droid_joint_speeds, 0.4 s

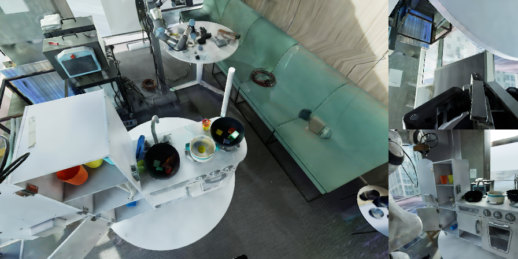R joints -97 -26 111 -57 38 124 -16, 610 478 916, 64 50 -58, -61 79 0, 1. Camera 298 -18 1284, 53 -19 -82, -33 -94 0

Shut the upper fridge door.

[-0.02, -0.02, 0.01, -0.01, -0.01, -0.10, 0.00, 1.00]
